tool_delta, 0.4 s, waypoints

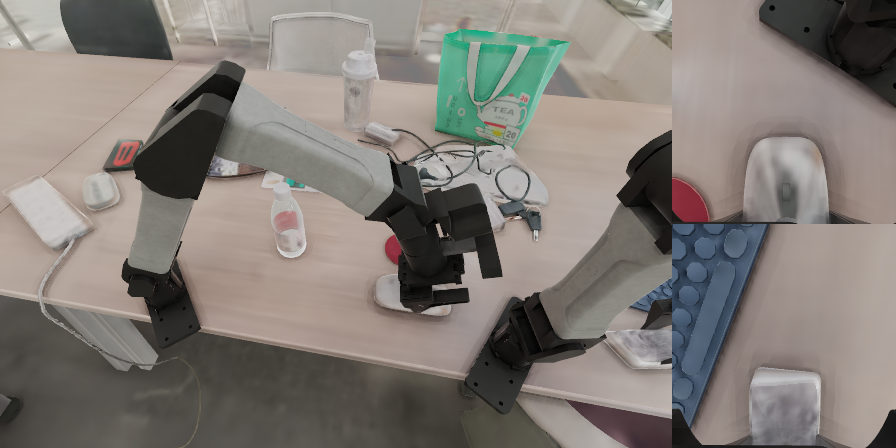R 525 517 174, 20 98 1, 3 1 -100, 46. L 145 514 267, 43 90 -7, -14 -1 -99, 63. Camera 542, 0 77 64, 100 0 0

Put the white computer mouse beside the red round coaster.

R500500500500500500489 L503494512501501499493
